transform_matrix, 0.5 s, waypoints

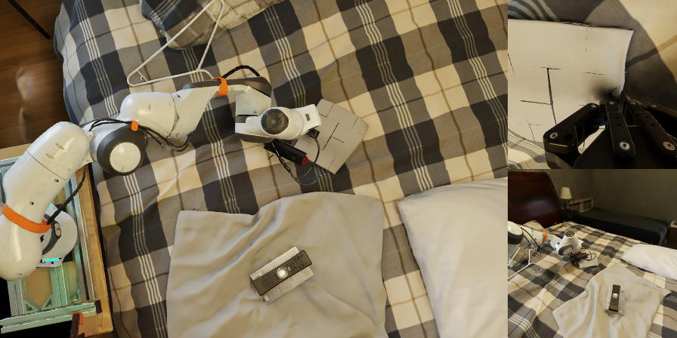R 807 189 21, 37 9 -92, -73 64 -23, 10. Camera 565 -127 1487, 3 15 -99, 98 -20 0
matrix: -0.570 -0.734 0.370 0.807 -0.765 0.638 0.088 0.189 -0.301 -0.233 -0.925 0.021; gripper: 0.010

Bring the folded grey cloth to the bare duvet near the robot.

matrix: -0.572 -0.736 0.363 0.791 -0.765 0.638 0.089 0.188 -0.297 -0.227 -0.927 0.076; gripper: 0.000
